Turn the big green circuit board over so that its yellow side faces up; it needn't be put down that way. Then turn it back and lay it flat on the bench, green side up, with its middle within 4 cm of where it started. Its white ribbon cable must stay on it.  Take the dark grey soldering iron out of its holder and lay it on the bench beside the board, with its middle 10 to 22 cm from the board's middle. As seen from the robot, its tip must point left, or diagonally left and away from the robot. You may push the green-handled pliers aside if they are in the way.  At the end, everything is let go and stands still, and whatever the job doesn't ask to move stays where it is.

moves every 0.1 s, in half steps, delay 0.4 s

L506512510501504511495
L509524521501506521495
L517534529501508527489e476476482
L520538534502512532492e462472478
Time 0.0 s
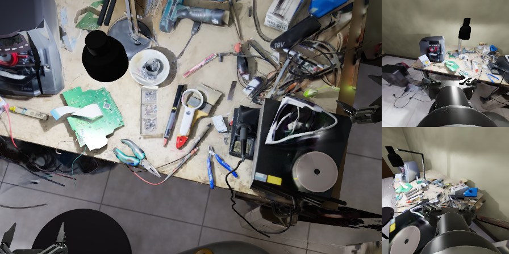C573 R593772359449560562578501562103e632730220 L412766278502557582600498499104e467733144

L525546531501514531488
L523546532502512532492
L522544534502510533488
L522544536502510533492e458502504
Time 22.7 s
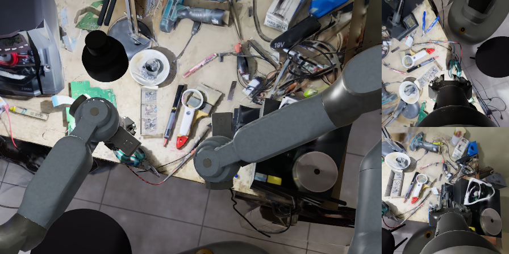C573 R531806332524591533597475496036e581681327 L456819339507599508438510422032e408732250

R505518505 L498512500498498501500
R503512503 L499508498
R504510501 L502508499e496488509
R504512501 L500512500e494484509
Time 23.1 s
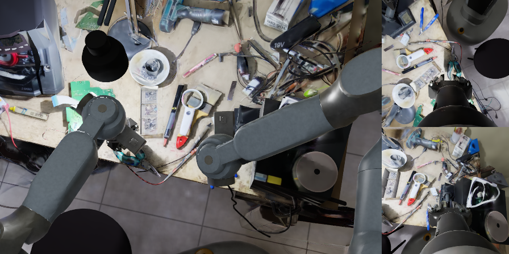C573 R533811334525591533597475496036e581683326 L456822338505600506438507422032e409730254

R503514503 L496512501
R503514503 L496512499
R504512501 L498510500
R502506499500498500464 L500508498500500500467
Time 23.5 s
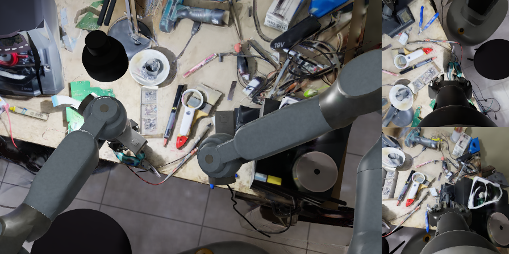C573 R533813335525591533597475496036e581685326 L456824338504600505439507421032e409730255

R500502498500498500464 L503504497500500500467
R500502498500500500476 L503502497500502500479e497494503
R500502498498500500483 L503502497500502500482e497494503
R501502496498500500483 L503502497500500500482
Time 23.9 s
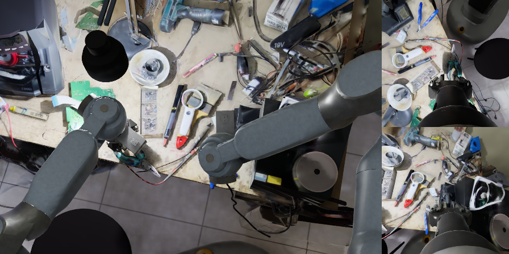C573 R534815336525591533597475496024e581686326 L455825339504600505439506421021e408729255

R501502496500500500483 L503502497500500500482
L502502499
hold
hold
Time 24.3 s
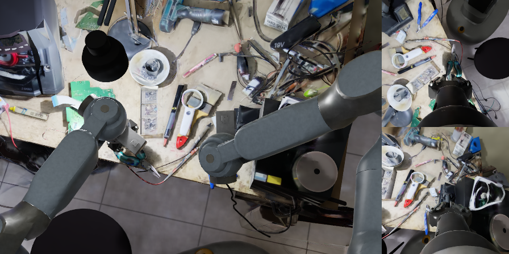C573 R534815336525591533597475497018e581686326 L455825339504600505439507421019e408728256

hold
L501502496500490500490
L500500494500482500490
L500500490498474500490
L501500488498468500490
L501500488500466500490
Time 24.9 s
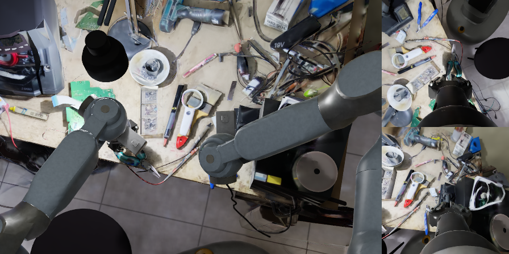C573 R534815336525591533597475497018e581686326 L455826339503600506442507419019e408729255

L503500486500466500490e492498492
L504500484500468500490e491496494
L501500486500468500490
L502500484500468500490
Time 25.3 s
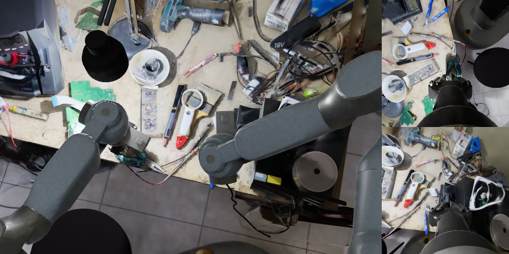C573 R534815336525591533597475497018e581686326 L455826337502600506461506408019e408730253

L504500483500468500490
L507500481500466498490
L507500481499466498490
L506500483498472500490
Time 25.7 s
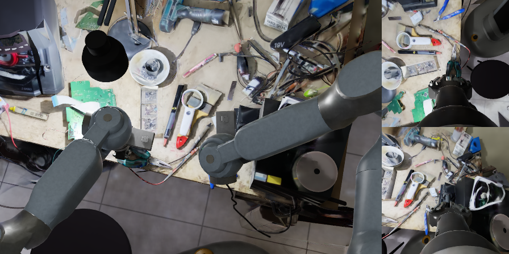C573 R534815336525591533597475497018e581686326 L455826334501600507486507401019e408731251

L508500485500478500490
R500496492498500500490 L506500491500490500514
R498490483496500499490 L505500497500498500510
R497486470 L502500499500500500508
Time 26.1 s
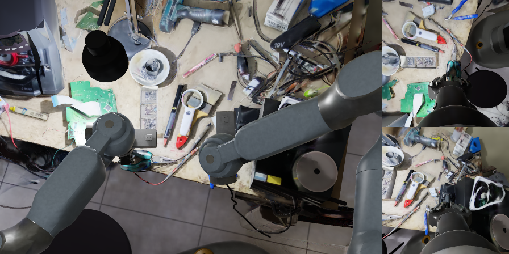C573 R534815336525591533597475497018e581686326 L455826331499600507510507401019e408734248

R494482468e502502499
R492478459e498502500 L500468502
R490476450 L498438501
R491482469 L498448508e495496497
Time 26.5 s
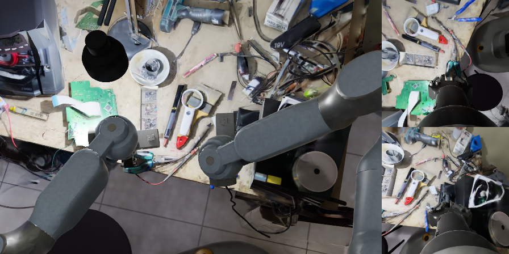C573 R534814332525592531597475497018e581686326 L456826330499600506514506401028e408735247

R492484475 L481464493506502500500
R492480473 L455468472506502500500
R490478465 L445460472508502500500
R487480468 L451466471510506500500
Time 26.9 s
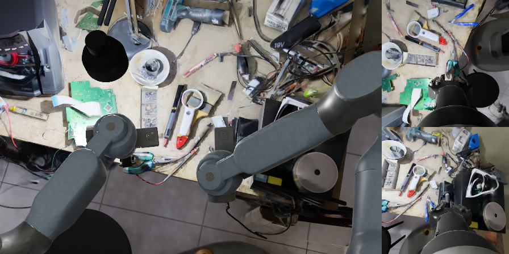C573 R533811322525592531597474498018e580686326 L456818330499600507514507401028e406733245

R489480468 L449476467510506500500
R489480468 L445480464510504500500
R493486480e481486503 L465484477508504500500
R489486487501498502490e481482503 L465486477508504500500
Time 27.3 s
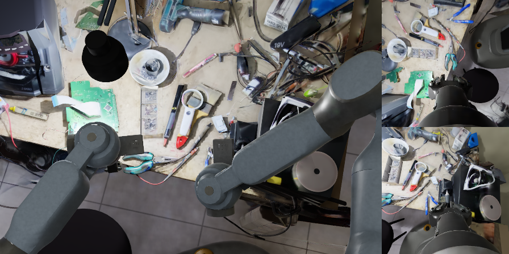C573 R532808315525592531597474497018e577686327 L445812324499599512512512401028e399729236

R490482489502494500490 L453482472508504500500
R488482483502492500490 L437482464508504502500
R492488490 L464486479508504500500e489486446
R480486499503492503490 L463486474508502500500e491484444
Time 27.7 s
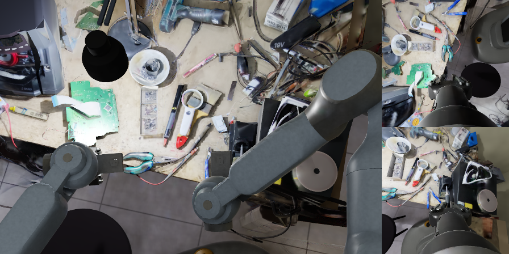C573 R531806309525592531597475497018e573686327 L436809318500598519509519402028e392724223

R466484506505488503490 L458484469508504500500
R462482505505488503490 L448484470508504502500
R468484506503490503490 L464486479506502501500
R480490507501494502490 L479492486
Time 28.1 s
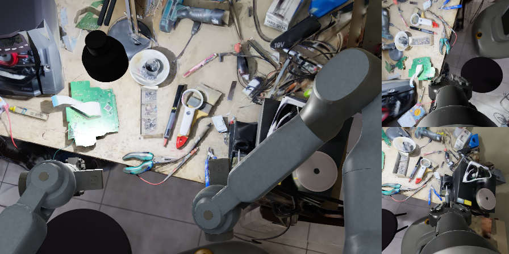C573 R529804305523592533597475502018e569684328 L427806312500597524506524403028e387718211

R484490508503496503490 L486492490504502499500
R482490508503494503490 L482492489
R482490508503494503490 L476494488501502502500e498484477
R484492508 L485494494e500490482
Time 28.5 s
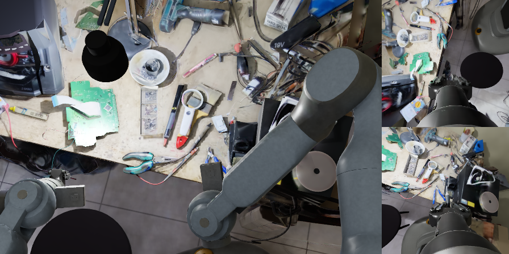C573 R523802305519592535597476509018e565683328 L418804307499596528505528404028e385711202

R485492509502496500490 L487496493502500500500
R485492509 L487494495504500499500
R487492511504498501490 L489494493
R487492509 L489494493
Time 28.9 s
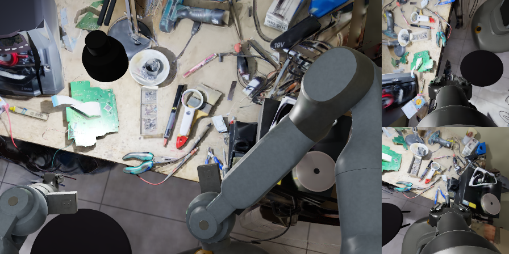C573 R521801305517592536597477512018e564682328 L415803305499596530503530405028e384707198

R487492509503498503490 L490494498502502500500
R489494510 L494496499
R493494511
R496496509
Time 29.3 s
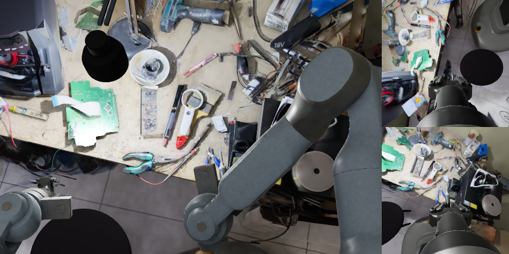C573 R519800304516591537596477514018e563682328 L412802303500595531503531405028e383704196

R496496509
R496496509e494490500
R496496507e494490500
R497496505
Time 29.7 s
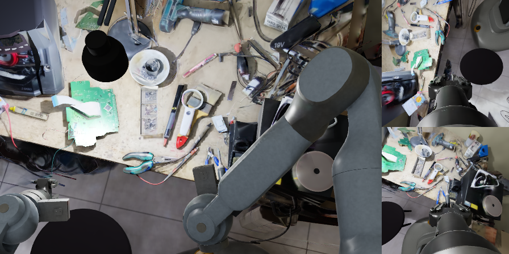C573 R519800305515591538596478515018e562682328 L412802303500595532503532405028e383703195

R499498504
hold
hold
hold
hold
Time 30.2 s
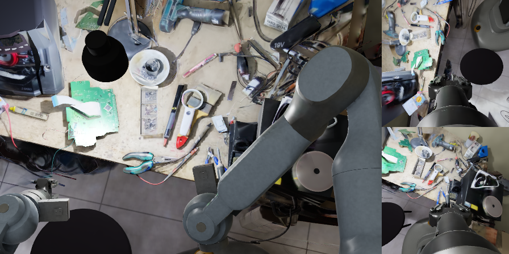C573 R518800306515591538596478514018e562681328 L412801303500595532503532405028e383703195

hold
R480500507500490502490
R462498513500480506490
R443496521502472509490
R436496523502466509490
R434496527502466509490
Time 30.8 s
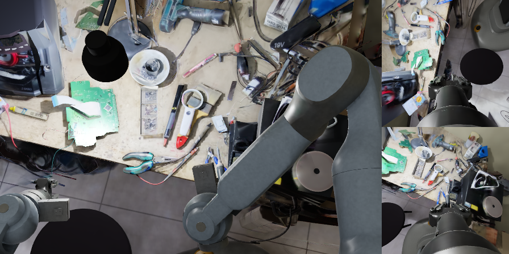C573 R517800306513591538596479517018e562680328 L412801303500595532503532405028e383703195

R436496527502466509490
R463496517500480506490
R465496516500482506490e518504500
R445498521502472509490e524508502
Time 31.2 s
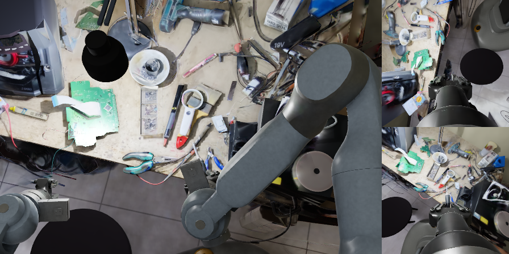C573 R503799311498591540591485539018e561677328 L412801303500595532503532405028e383703195

R462498513500482506490
R463498516501482504490
R442498518500470508490
R462496519500482506490e523512499
